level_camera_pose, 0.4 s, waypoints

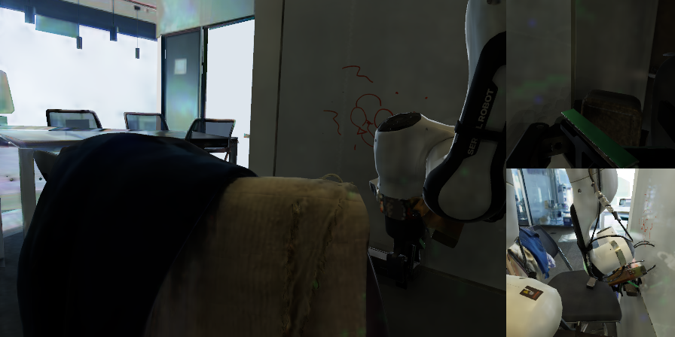R 341 312 685, 28 91 30, -60 41 -69, 76. Camera 439, 1 15 99, 100 -5 0
R585578421528591530440541431076

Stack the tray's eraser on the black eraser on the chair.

R586578422529591531439542433076
